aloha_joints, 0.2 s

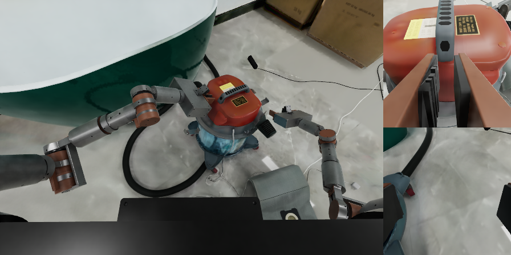R joints -93 81 125 -70 68 44 -69, 711 -468 234, 78 27 -56, 24 -96 -12, 72. L joints -115 -93 147 -98 -8 57 -14, 595 -74 486, 39 -73 -56, -89 -46 -1, 10. Torso joints 103. Base. Camera 155 1 1029, 50 -1 -86, -1 -100 1
[-1.999, -1.626, 2.565, -1.708, -0.134, 0.995, -0.253, 0.14, -1.617, 1.422, 2.180, -1.220, 1.190, 0.761, -1.211, 1.00, 0.103, 0.000, 0.000, 0.000]

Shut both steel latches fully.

[-1.956, -1.611, 2.554, -1.746, -0.117, 0.982, -0.235, 0.14, -1.617, 1.422, 2.180, -1.220, 1.190, 0.761, -1.211, 1.00, 0.103, 0.000, 0.000, 0.000]
